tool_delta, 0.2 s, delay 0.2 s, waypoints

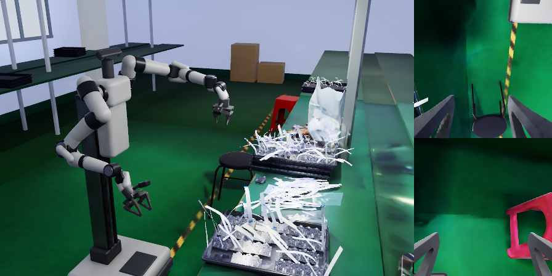R -284 898 1493, 65 65 -38, -32 -21 -92, 89. L 80 618 1947, -8 100 3, -94 -9 34, 54. Base. Camera 846, 0 34 94, 100 0 0

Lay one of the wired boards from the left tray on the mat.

R500500500500500500499 L500500500500500499499 B520498500
